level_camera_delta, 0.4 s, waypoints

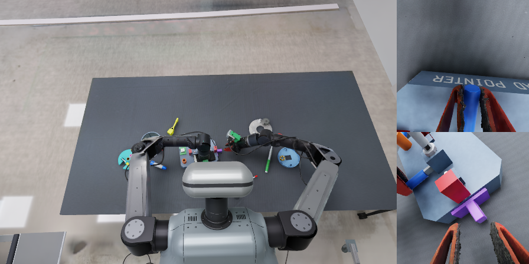R 130 1108 393, -73 69 4, 39 36 85, 23. L 12 1134 314, 2 99 -14, -98 -1 -21, 14. Camera 1189, -2 92 40, 100 2 0

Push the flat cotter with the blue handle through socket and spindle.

R500500500500500500501 L500499506500500500486
